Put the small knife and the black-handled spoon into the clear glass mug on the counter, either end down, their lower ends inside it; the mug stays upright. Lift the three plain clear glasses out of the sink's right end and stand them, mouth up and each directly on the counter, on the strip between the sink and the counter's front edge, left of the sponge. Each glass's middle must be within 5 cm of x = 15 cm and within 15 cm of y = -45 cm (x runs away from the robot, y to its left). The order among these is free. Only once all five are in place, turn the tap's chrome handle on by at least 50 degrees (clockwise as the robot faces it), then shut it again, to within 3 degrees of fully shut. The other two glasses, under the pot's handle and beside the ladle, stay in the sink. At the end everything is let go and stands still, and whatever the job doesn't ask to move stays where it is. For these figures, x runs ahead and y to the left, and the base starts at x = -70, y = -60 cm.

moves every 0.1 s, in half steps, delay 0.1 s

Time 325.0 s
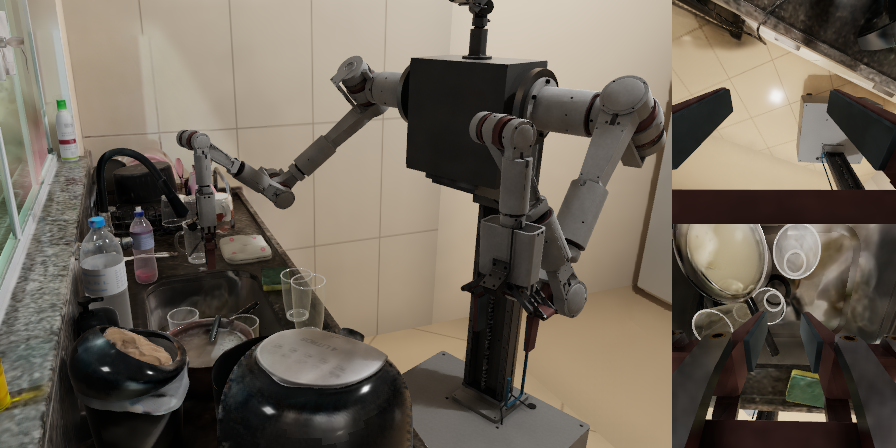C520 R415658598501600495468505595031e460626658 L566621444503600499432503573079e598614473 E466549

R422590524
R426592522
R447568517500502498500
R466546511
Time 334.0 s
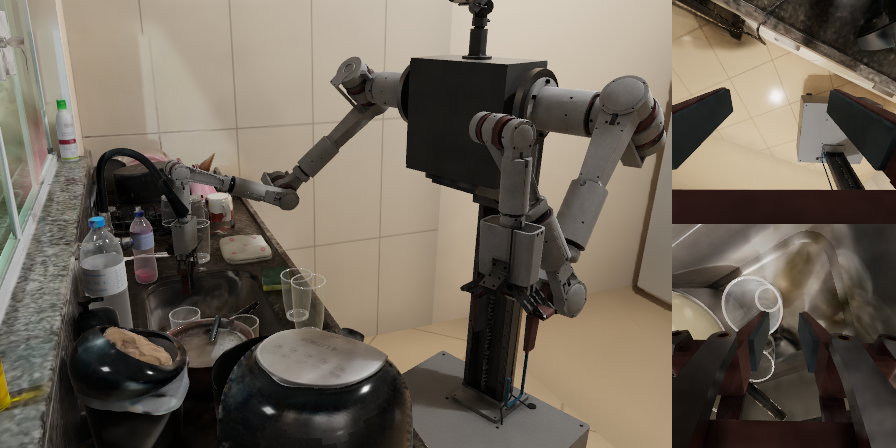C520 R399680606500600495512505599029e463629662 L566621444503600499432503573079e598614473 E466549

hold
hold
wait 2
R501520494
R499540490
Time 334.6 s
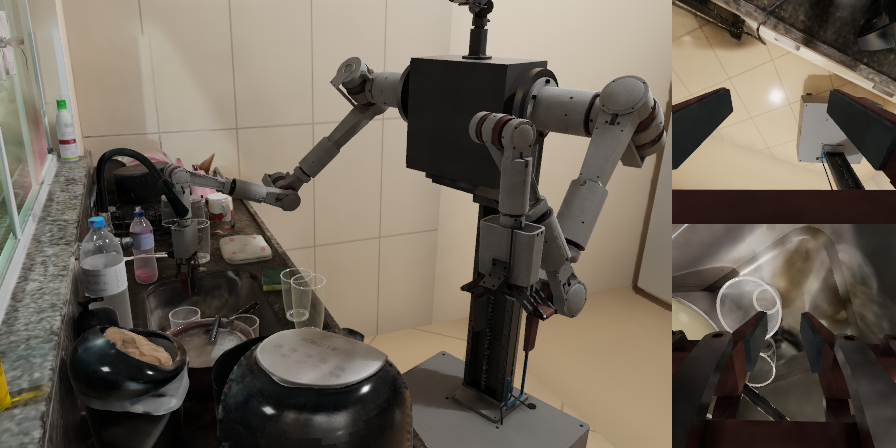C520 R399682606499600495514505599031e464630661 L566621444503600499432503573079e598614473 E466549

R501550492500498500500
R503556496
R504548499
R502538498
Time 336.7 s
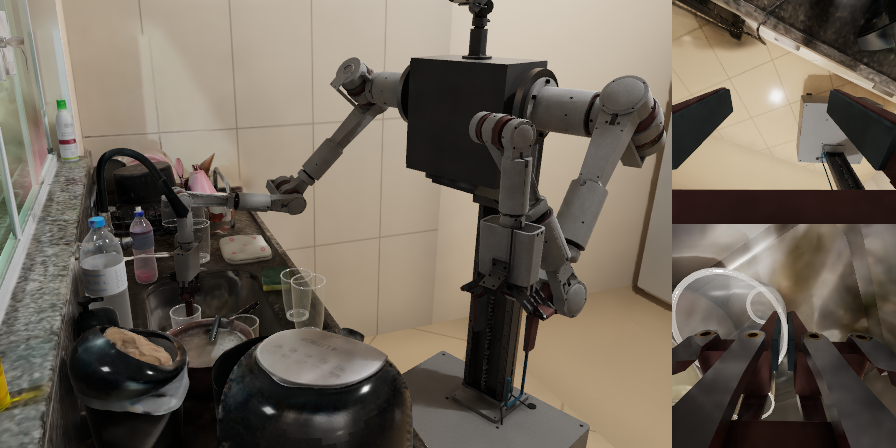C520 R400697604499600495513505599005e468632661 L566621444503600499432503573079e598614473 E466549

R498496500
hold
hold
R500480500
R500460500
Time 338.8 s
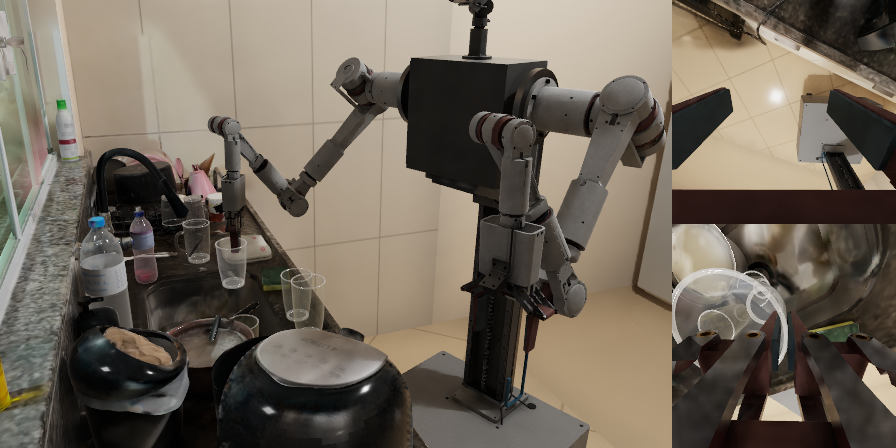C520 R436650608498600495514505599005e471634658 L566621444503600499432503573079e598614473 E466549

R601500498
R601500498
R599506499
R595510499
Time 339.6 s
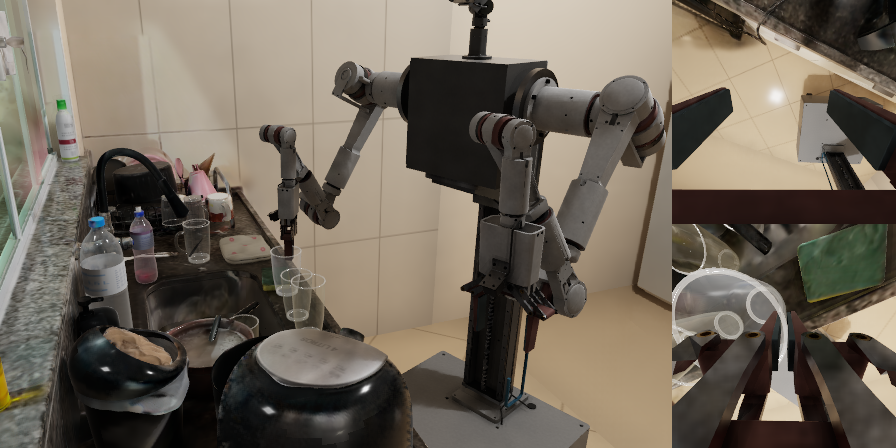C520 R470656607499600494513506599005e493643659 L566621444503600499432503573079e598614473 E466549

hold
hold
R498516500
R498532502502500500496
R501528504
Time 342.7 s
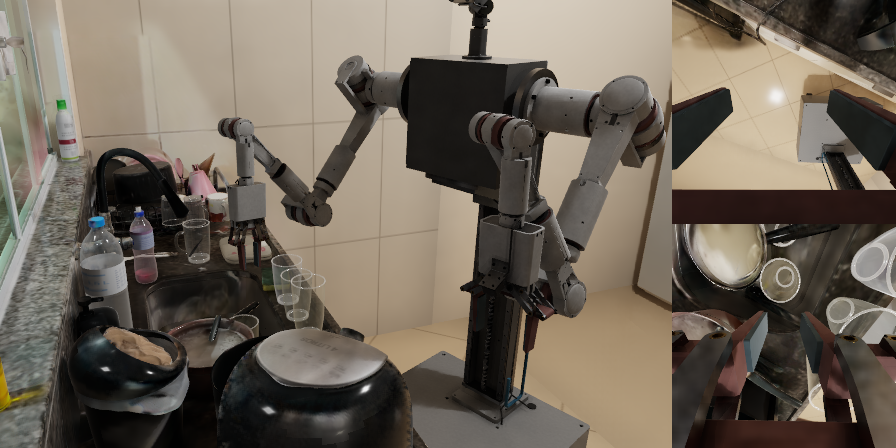C520 R448643563501599488582506557031e488626617 L566621444503600499432503573079e598614473 E466549

R456502393495548493500
R454502393495548493500
R461512404495546493500e483454461
R465522415495544493500e481464475
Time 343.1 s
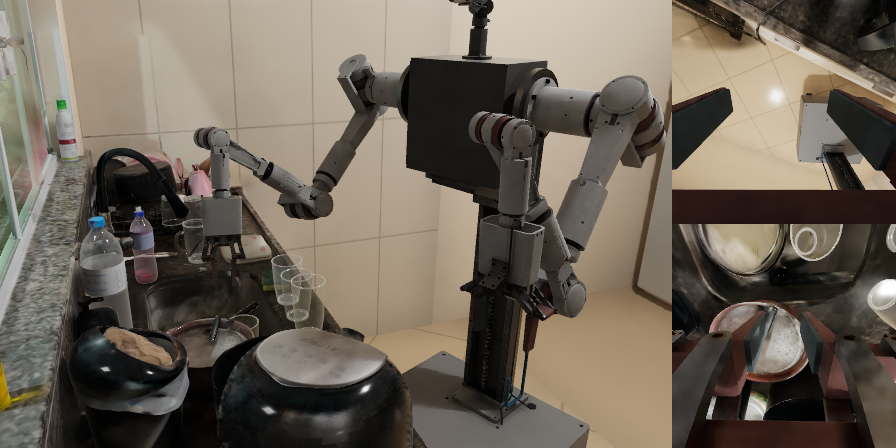C520 R437645540500599483598504521031e488616604 L566621444503600499432503573079e598614473 E466549

R477534450497532495500
R491538481499518496500
R499522494500508498500
R502506500
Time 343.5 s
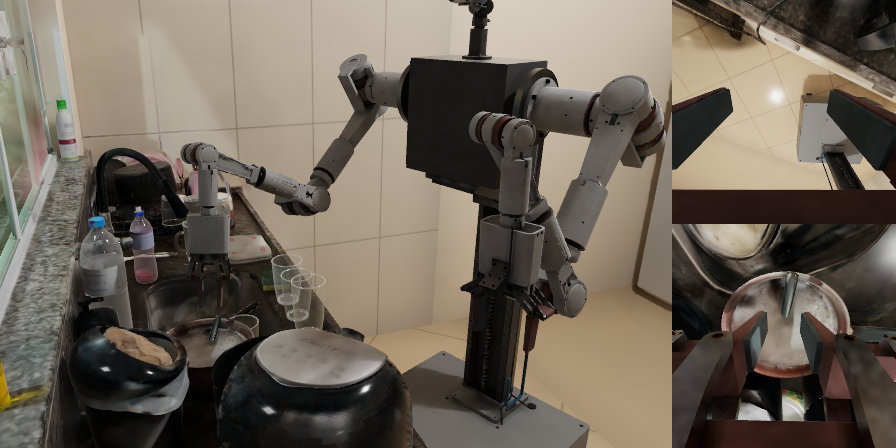C520 R432651531499598481600501501031e487612601 L566621444503600499432503573079e598614473 E466549

Re493504507
Re493502505
hold
hold
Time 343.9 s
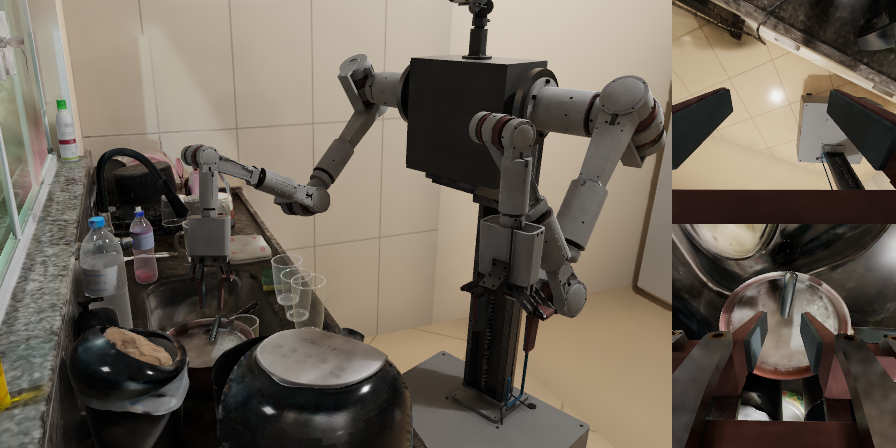C520 R432651530499598481600501500031e486613602 L566621444503600499432503573079e598614473 E466549

hold
hold
R501514490500512500500
R502530482500522500500
R506546485500520498500
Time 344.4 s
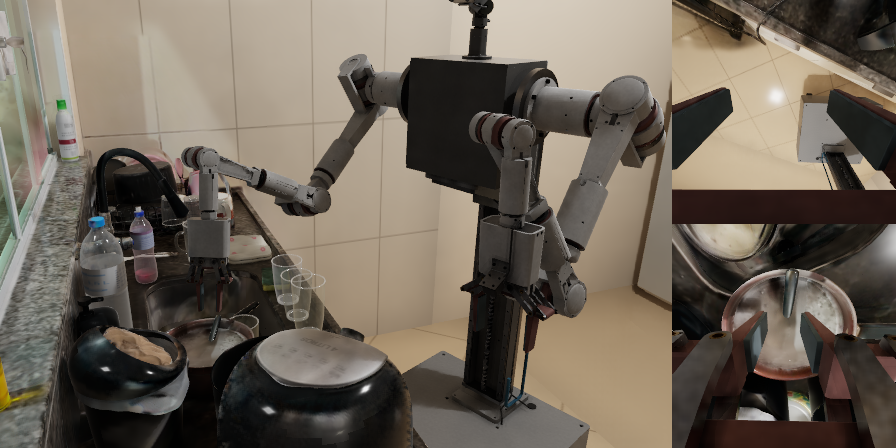C520 R432653529498598481600501493031e487613602 L566621444503600499432503573079e598614473 E466549

R504556486498516498500e504518517
R503550494500508500500e495520524
R499540504
R500532502
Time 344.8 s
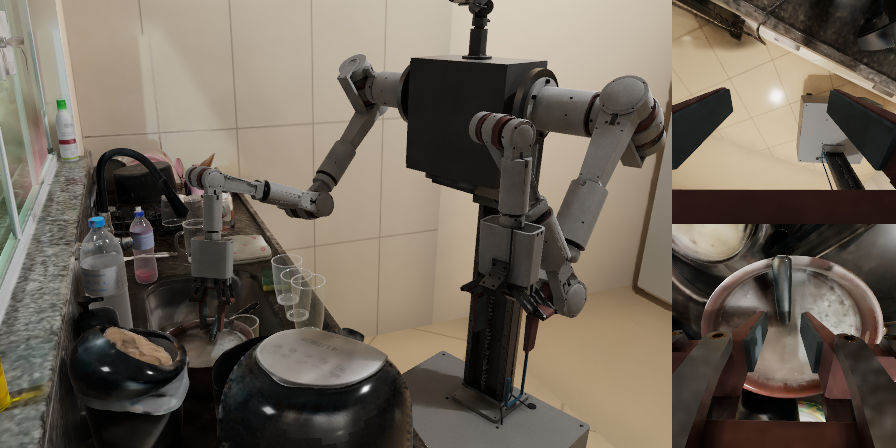C520 R433664527496598481599501484031e489616604 L566621444503600499432503573079e598614473 E466549

R502528502
R502514500500500498469
R500502500500500498469e489502509
R500500500500500500482e491504509
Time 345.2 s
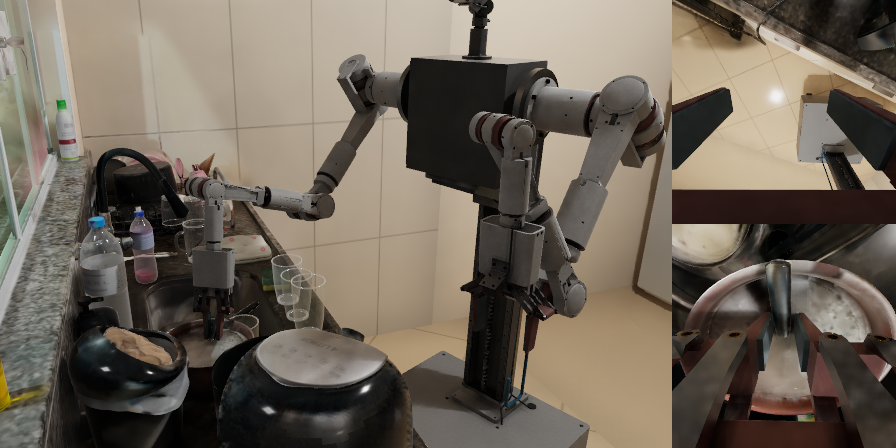C520 R433669527497598481599500484016e489618605 L566621444503600499432503573079e598614473 E466549

R498500502500500502489
R500500500500500500489
R500500500500500500489
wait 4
R501478508
R502456514
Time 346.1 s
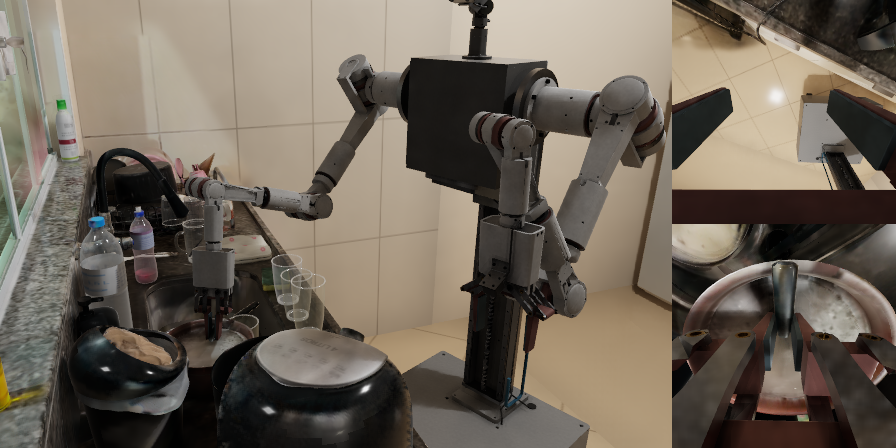C520 R433668527497598481599500484013e488618606 L566621444503600499432503573079e598614473 E466549

R507428519
R513406524
R515398534502494502490e472488500
R520394545504488503490e463484503
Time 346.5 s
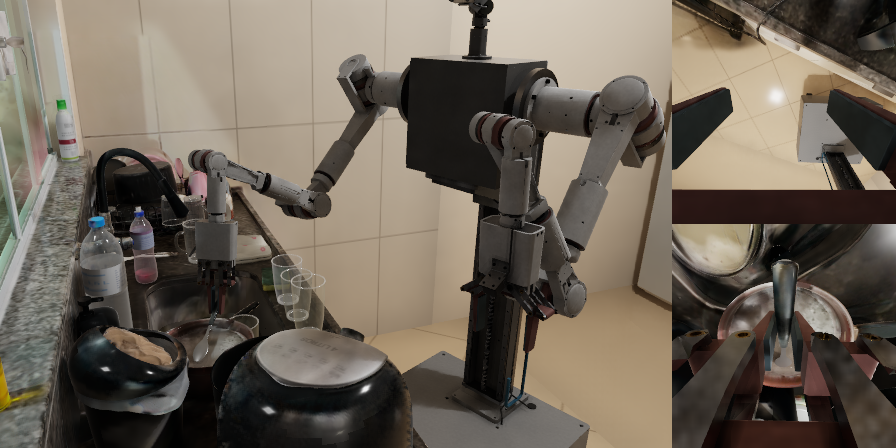C520 R436652533497598481599500485013e486617605 L566621444503600499432503573079e598614473 E466549

R503428567513472508490
R493460582520458513490
R488482585523456511490
R485496583523454511490
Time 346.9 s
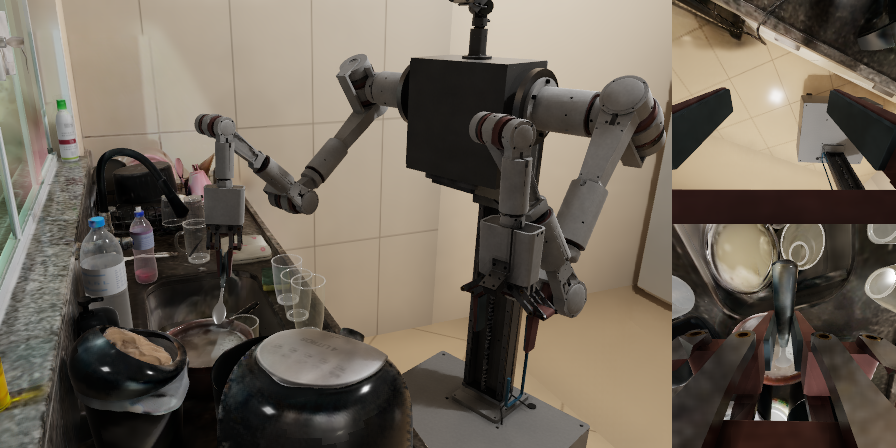C520 R438638548495600492599506510013e478615609 L566621444503600499432503573079e598614473 E466549

R483500582523454511490
R482500584523456511490
R482498588523456511490
R479498594525454511490
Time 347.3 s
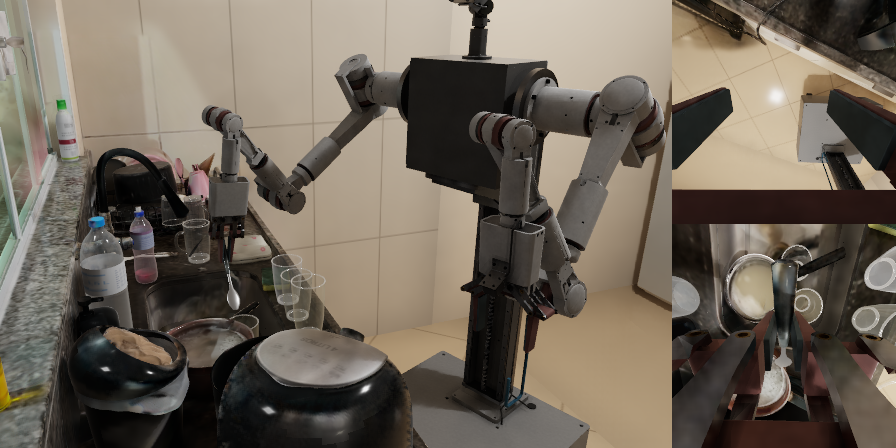C520 R434637566487599507588509546013e468617619 L566621444503600499432503573079e598614473 E466549

R470494603524456513490
R462490612524460513490
R458484615520468513490
R452480615518476513490e462502588
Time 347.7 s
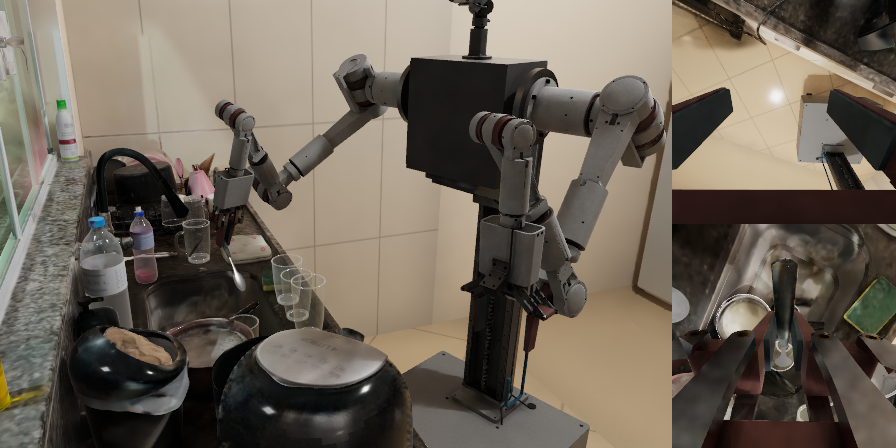C520 R428635589474595518567505574013e459619636 L566621444503600499432503573079e598614473 E466549

R446474612516484512490e464496584
R445470607511492510490
R441468605509498509490
R439466605509502509490
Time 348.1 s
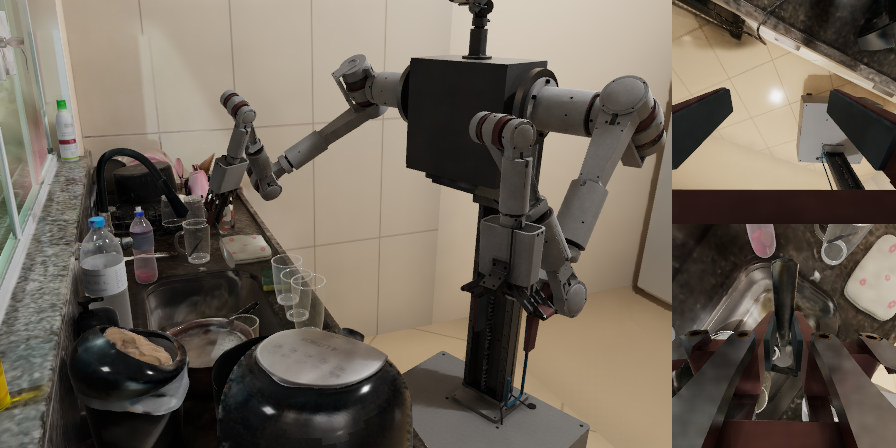C520 R417630612464590525558501581013e450617654 L566621444503600499432503573079e598614473 E466549

R439464605507504509490
R439464603505504509490
R439466605507504509490
R439466605507506509490
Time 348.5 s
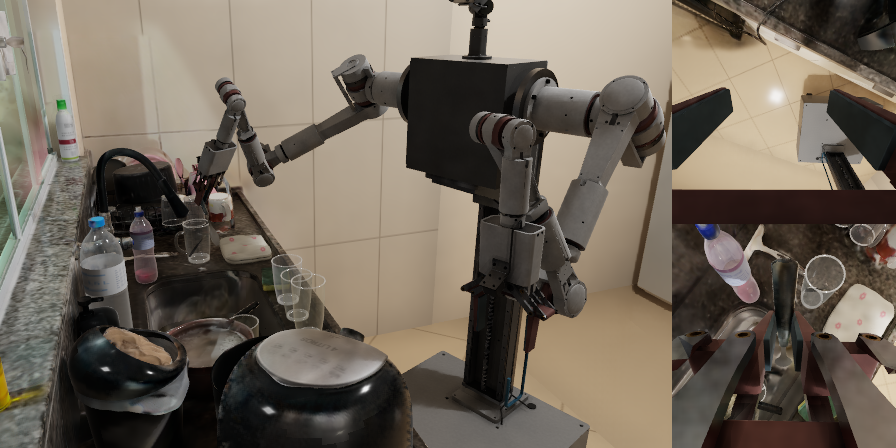C520 R404622635459586530560500580013e445612673 L566621444503600499432503573079e598614473 E466549

R439470605505504507490
R439476607505504507490
R443482607503504505490
R445488604504502503490
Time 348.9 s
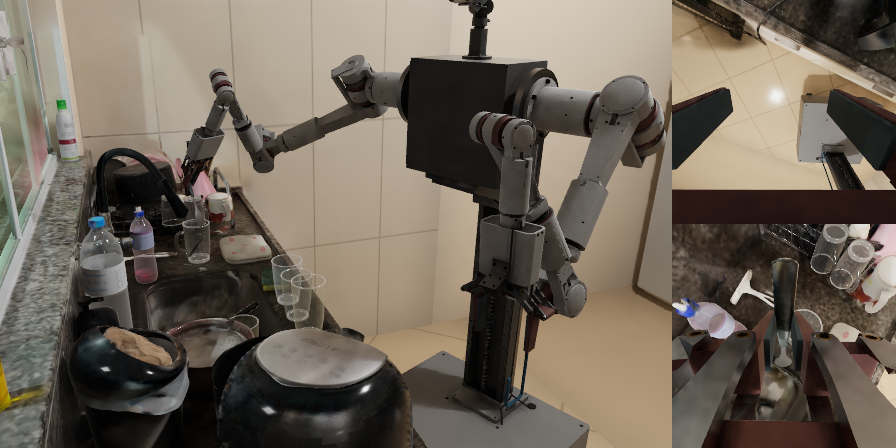C520 R391616657455582534562501579013e444607691 L566621444503600499432503573079e598614473 E466549

R459492579e518492557
R474494555e515496534
R489500525
R497500508
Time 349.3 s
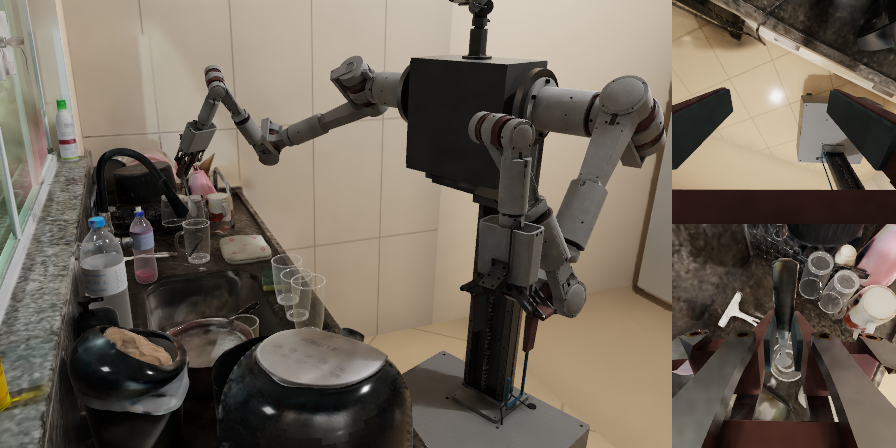C520 R383615672454581536562500578013e447605703 L565621444503600499432503573079e598614473 E466549

hold
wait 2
R501522494
R500542488
R503562490
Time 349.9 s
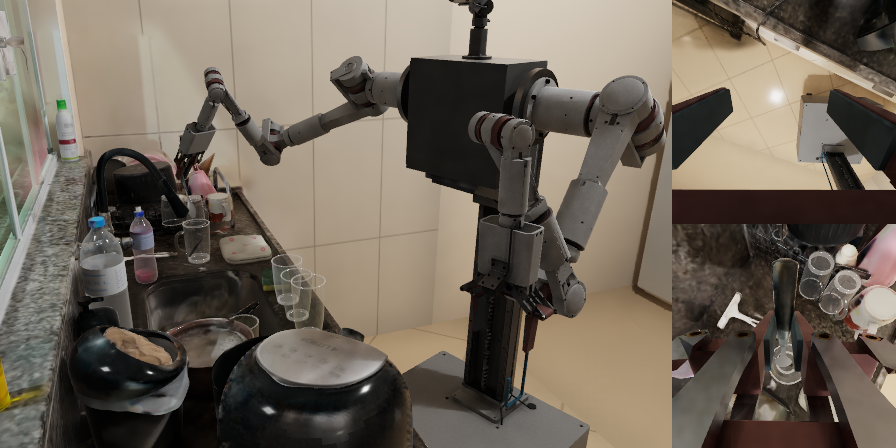C520 R383618672454581536562501578013e449606705 L565621444503600499432503573079e598614473 E466549

R507574495
R508580497
R508578497
R508568499
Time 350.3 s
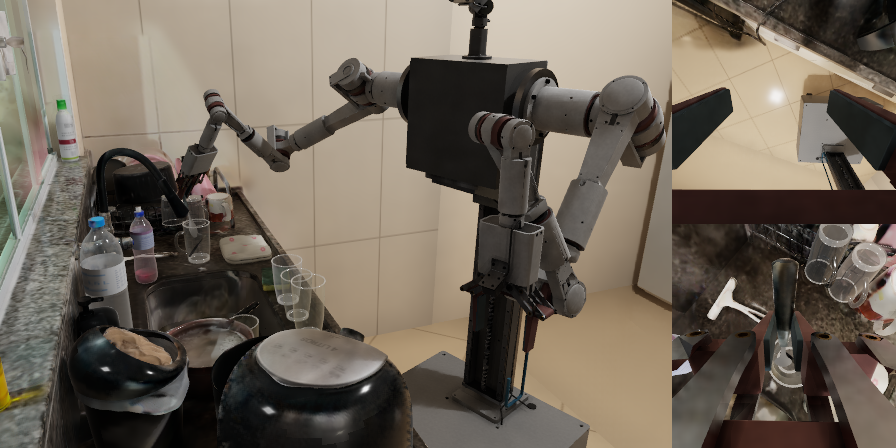C520 R383633670454582535562501579013e455612707 L565621444503600499432503573079e598614473 E466549

R506558499
R506546499
R506536499
R502518498500500500521
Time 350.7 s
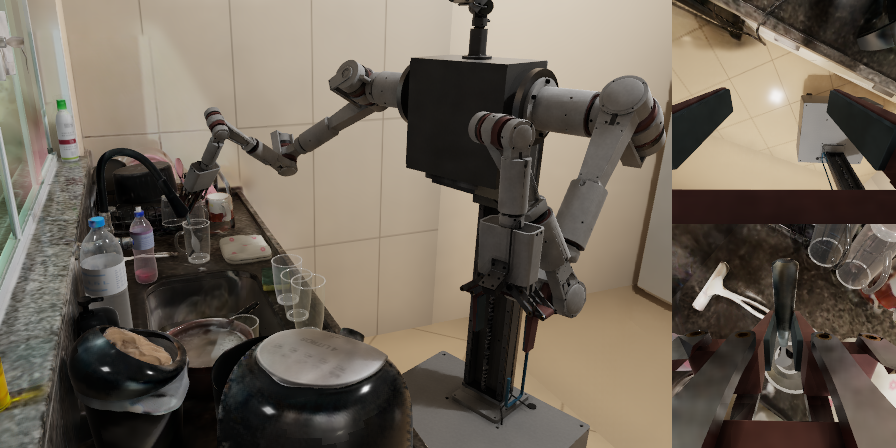C520 R384645669454582535562500579013e460616709 L565621444503600499432503573079e598614473 E466549

R502504500500502500520
R500500500500502502516
hold
hold
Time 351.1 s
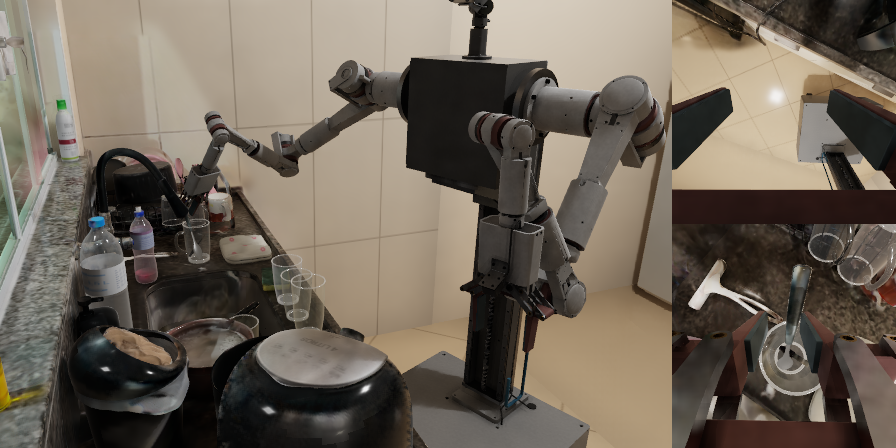C520 R384646670454581536562501578031e461617709 L565621444503600499432503573079e598614473 E466549

hold
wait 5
R511480491
R523460483
R530438470498498500500
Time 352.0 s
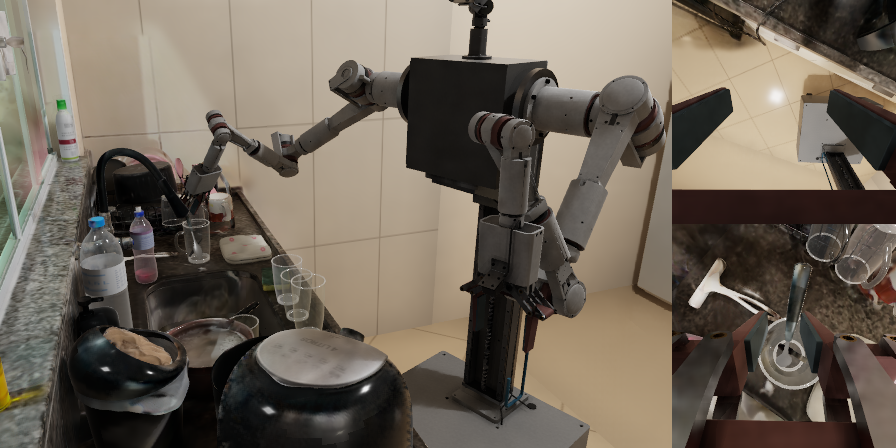C520 R386644669455581536563500578031e460617708 L565621444503600499432503573079e598614473 E466549

R538424461496496501500
R519440438477486509505
R503462422460478515505
R500478427455478516506
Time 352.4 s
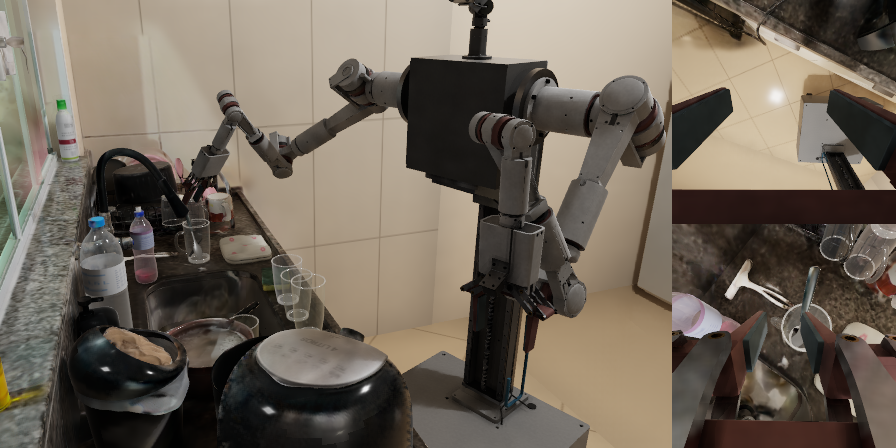C520 R391631657449583522556513582033e458617704 L566621444503600499432503573079e598614473 E466549

R498486429455476516500
R497488431455478516506
R497490431455478516500
R500492429456476514506
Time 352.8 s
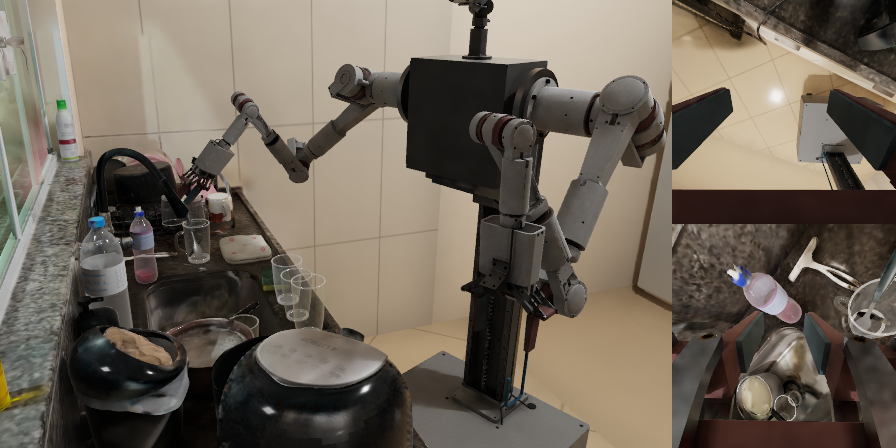C520 R390626639437575482536549579039e472623711 L566621444503600499432503573079e598614473 E466549

R498494427456476514500
R497500421456478514505
R498506415456478512500
R498508401456476512500
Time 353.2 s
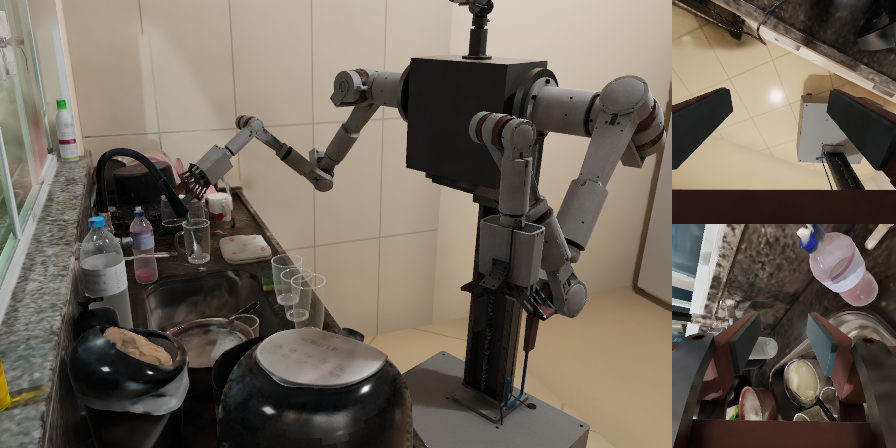C520 R389623620435554446513578562044e491631713 L566621444503600499432503573079e598614473 E466549

R495510388456476514500
R493520388462480511500
R493524388466484510500
R496518413475488507500e509526435
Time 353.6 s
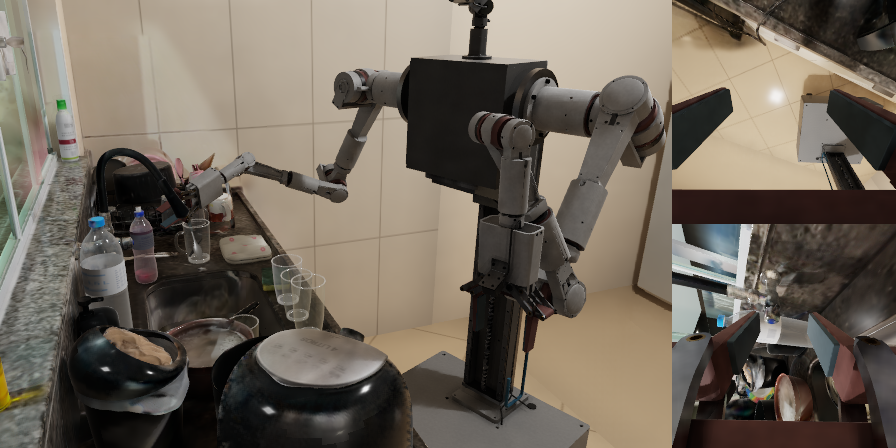C520 R387625597442526423494593536045e501638705 L565621444503600499432503573079e598614473 E466549

R498518441486492502500e503518446
R498506469494496501500
R499500492
hold
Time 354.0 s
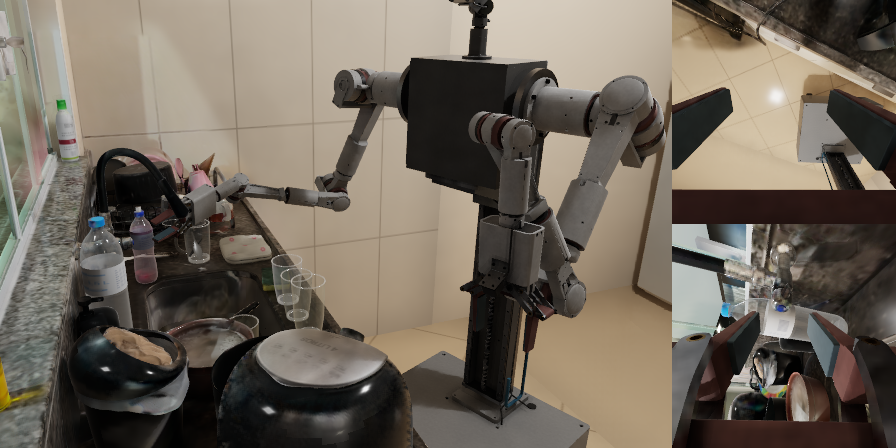C520 R387628586446518418491596527045e502641696 L565621444503600499432503573079e598614473 E466549

hold
hold
R488500486
R478502471
R471502460
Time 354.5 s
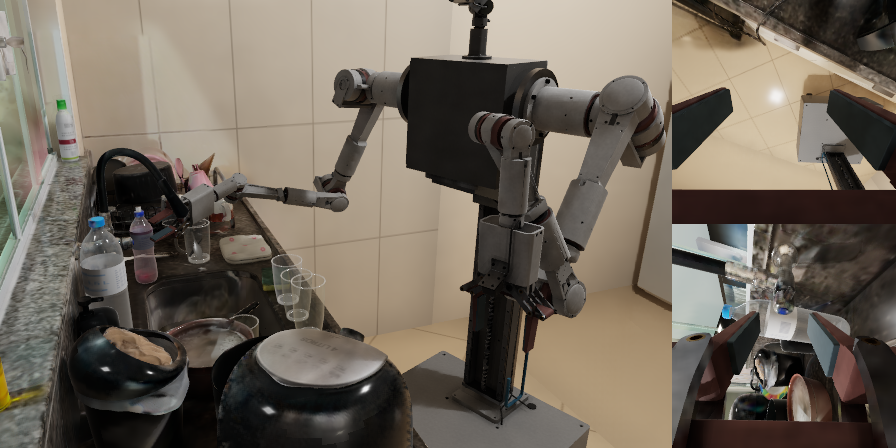C520 R385628584446517418491596526045e500642694 L565621444503600499432503573079e598614473 E466549

R468504453
R470504456
R471504458
R478504467
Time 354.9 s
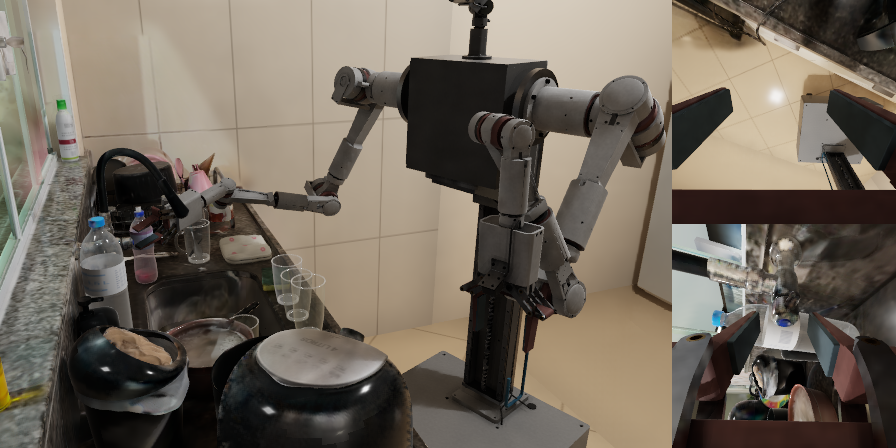C520 R378629575446517418491596526045e494642686 L565621444503600499432503573079e598614473 E466549

R485502474e492502467
R492502487498500500460e499502480
R499498496498500500460
R500500500500500500468
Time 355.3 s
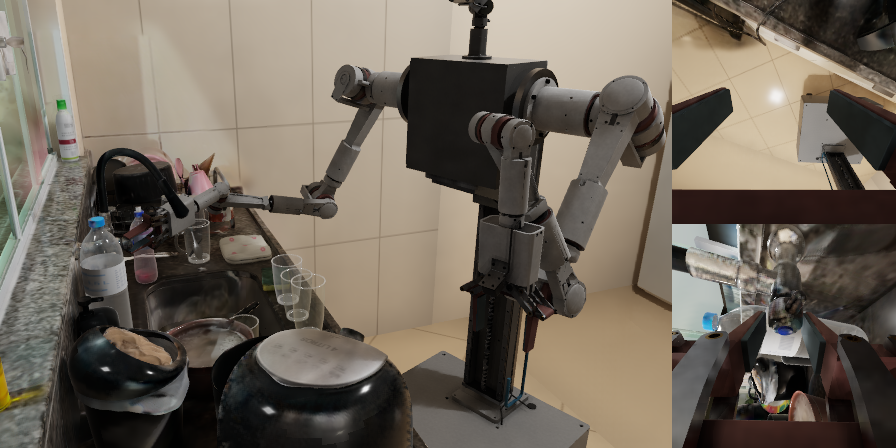C520 R376631570446517418491596526033e492642680 L565621444503600499432503573079e598614473 E466549

R500500500500500500470
R500500500500500500470
R500498500500500500470
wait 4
R500500500488500496490
R500498500479500493490
R500500500469500488490
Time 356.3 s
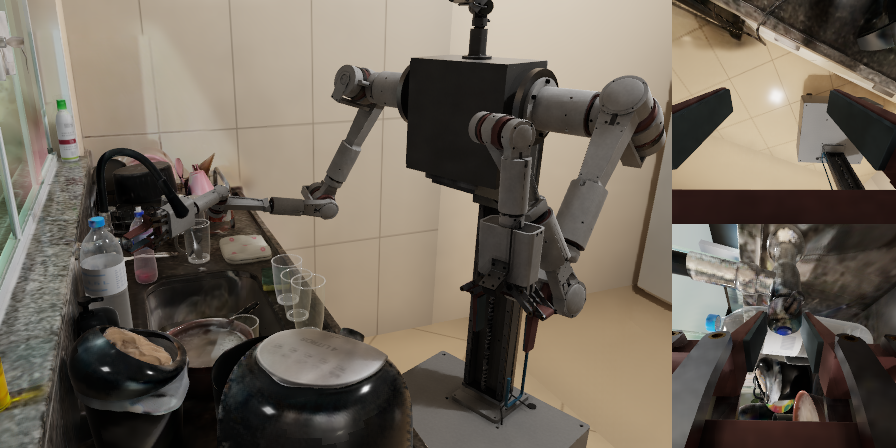C520 R376631570447513417493598520032e493643678 L565621444503600499432503573079e598614473 E466549

R500500500461500487490
R500500500460502484490
R500500500460502484490
R500500500458500484490
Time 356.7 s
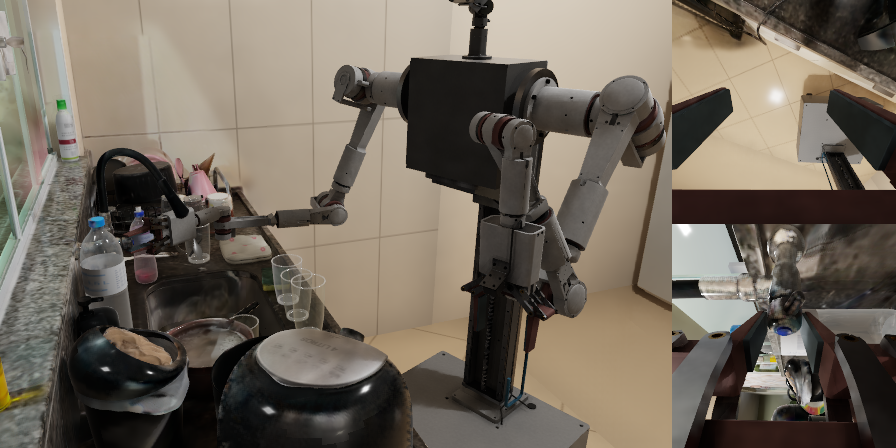C520 R376630570447495416503600492032e500645669 L566621444503600499432503573079e598614473 E466549

R500500498458500484490
R498496500458500484490
R498498500458500484490
R498496500458500486490
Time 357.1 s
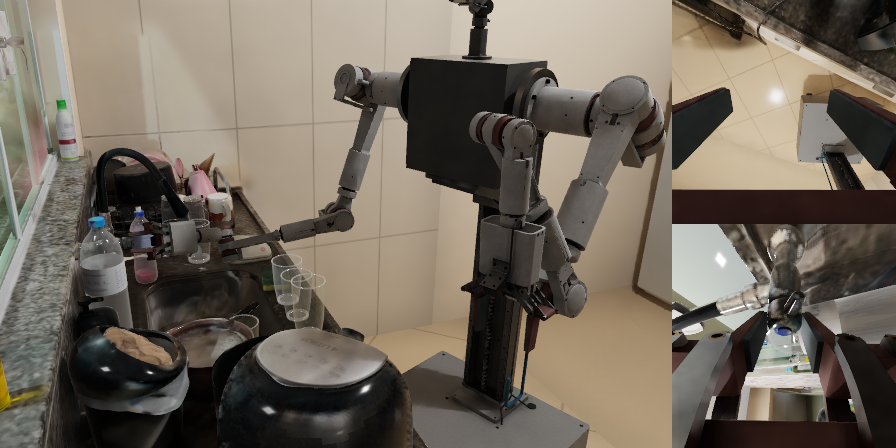C520 R376630570445474421515591460032e505645655 L566621444503600499432503573079e598614473 E466549

R498498500459500486490
R498498498467502487490
R500500498477502491490e505490460
R500500498488500496490
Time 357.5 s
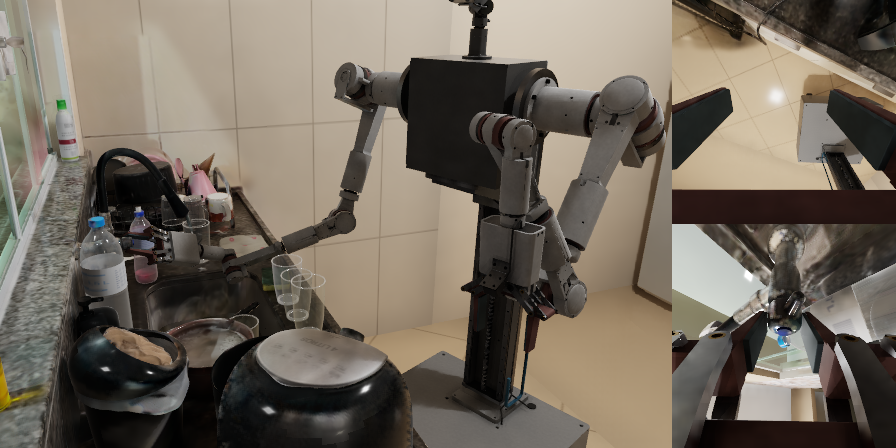C520 R375629571442459430523574437032e506643645 L566621444503600499432503573079e598614473 E466549

hold
hold
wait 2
R500500500512500504490
R500500500521500507490
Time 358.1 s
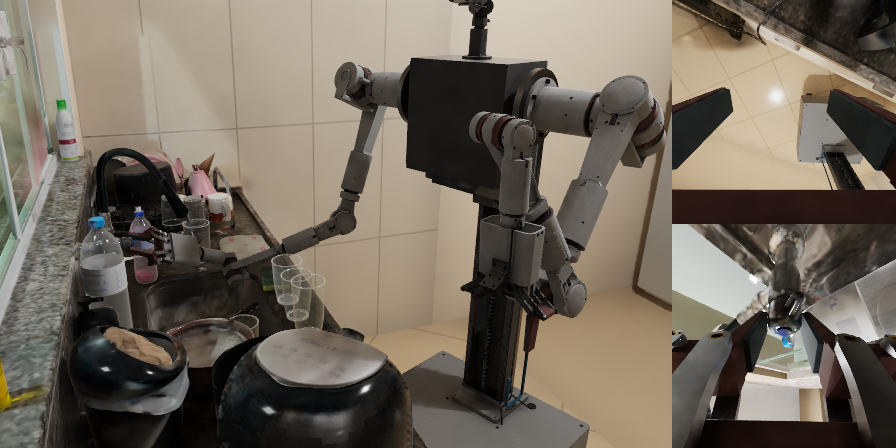C520 R375629571441458431524573435032e506642643 L566621444503600499432503573079e598614473 E466549

R502500500531500512490
R502500500540500516490
R500500500542500516490
R500500500542500516490
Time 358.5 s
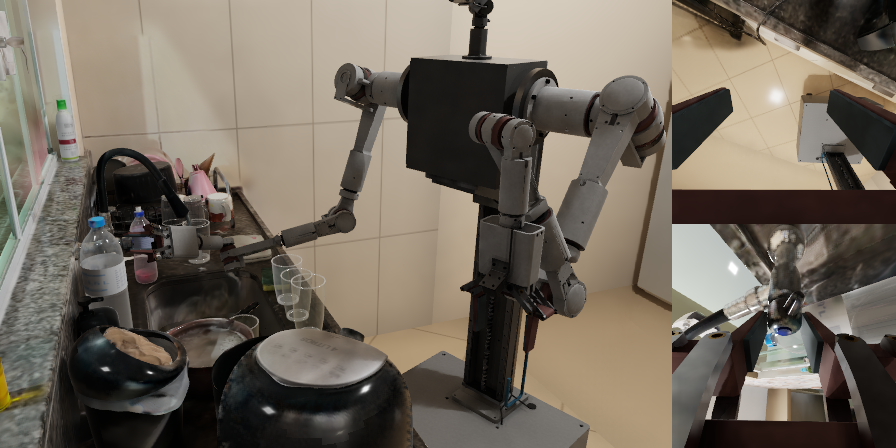C520 R376630571444471422516588456032e506644652 L566621444503600499432503573079e598614473 E466549

R502502502542500516490
R502500502542500516490
R500500502543500514490
R500500502542500516490
